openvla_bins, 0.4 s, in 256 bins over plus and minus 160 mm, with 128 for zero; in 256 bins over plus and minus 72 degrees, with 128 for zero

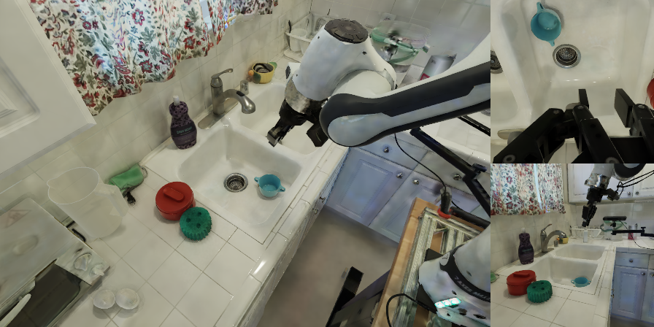R 89 -69 715, -23 44 87, -66 59 -47, 34. Camera 766, 0 -65 -76

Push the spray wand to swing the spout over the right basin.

91 93 193 132 126 138 7
